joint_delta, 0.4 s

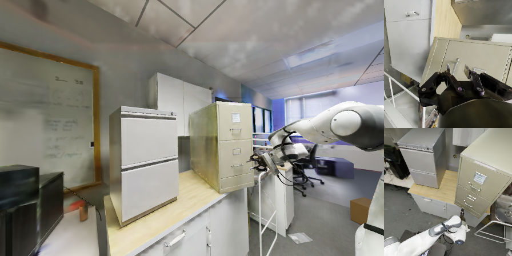R joints 0 -11 -44 -130 74 140 -23, 524 -353 257, 89 11 -44, 42 17 89, 46. Camera 49 521 540, 81 -59 2, -59 -81 -3

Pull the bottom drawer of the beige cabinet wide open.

R521563487535712541463500
